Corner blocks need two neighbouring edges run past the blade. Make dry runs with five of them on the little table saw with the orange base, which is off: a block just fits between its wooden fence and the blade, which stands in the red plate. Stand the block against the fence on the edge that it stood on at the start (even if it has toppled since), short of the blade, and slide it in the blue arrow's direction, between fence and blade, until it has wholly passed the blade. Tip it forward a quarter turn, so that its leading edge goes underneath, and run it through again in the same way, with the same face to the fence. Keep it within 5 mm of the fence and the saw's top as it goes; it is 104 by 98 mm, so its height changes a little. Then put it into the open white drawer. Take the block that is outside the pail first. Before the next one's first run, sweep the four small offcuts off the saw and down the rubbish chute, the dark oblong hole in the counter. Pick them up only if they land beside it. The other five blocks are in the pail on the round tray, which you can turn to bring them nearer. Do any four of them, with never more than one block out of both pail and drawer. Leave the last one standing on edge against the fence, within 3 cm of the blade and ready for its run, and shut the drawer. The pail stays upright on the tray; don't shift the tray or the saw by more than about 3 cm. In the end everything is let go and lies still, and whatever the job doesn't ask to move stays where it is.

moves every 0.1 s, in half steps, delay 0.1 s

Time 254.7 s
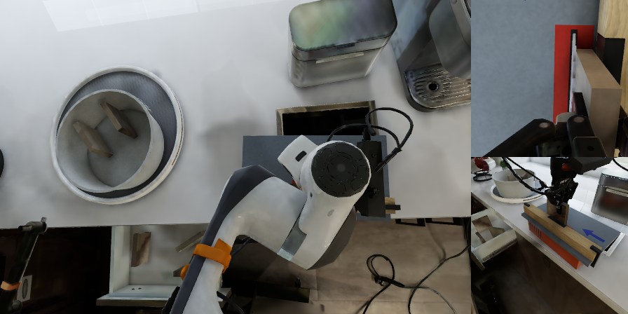C576 R514680261501600501495501400017e456579160

R462496498
R462498498
R464498498
R464498498
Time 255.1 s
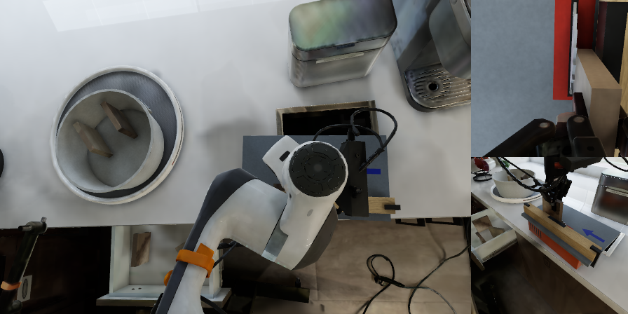C576 R507680261501600501495501400017e454578158

R464496498
R464498498
R463496500
R463496500
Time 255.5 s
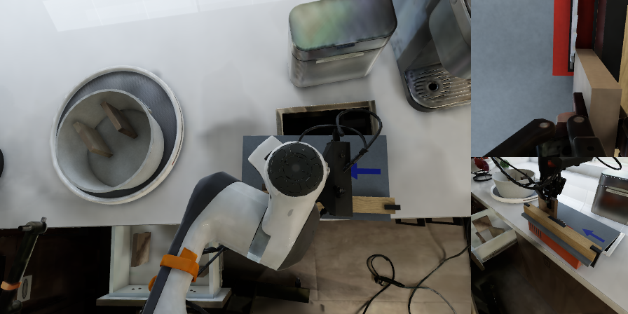C576 R502680261501600501495501400017e453578157

R477498499
R478498500
R483496500
R483496500
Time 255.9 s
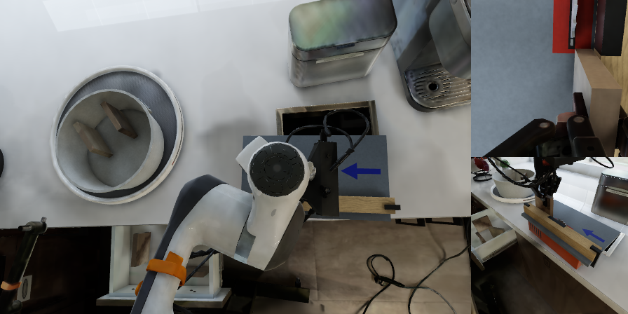C576 R496680261501600501495501400017e451577155

R488496502
R489496500
R490496503
R488496502
